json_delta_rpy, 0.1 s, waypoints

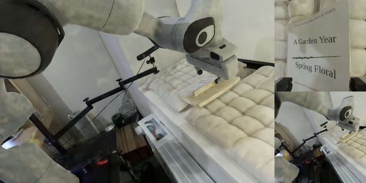R 681 122 136, -3 21 -98, 21 -96 -21, 77. Camera 413 -374 445, -2 90 -43, 91 -17 -39

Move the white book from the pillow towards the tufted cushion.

{"arm": {"position": {"x": -8.4, "y": 14.4, "z": 24.4}, "rotation": {"roll": 0.1, "pitch": 1.2, "yaw": -1.0}, "grip": 1.00}}
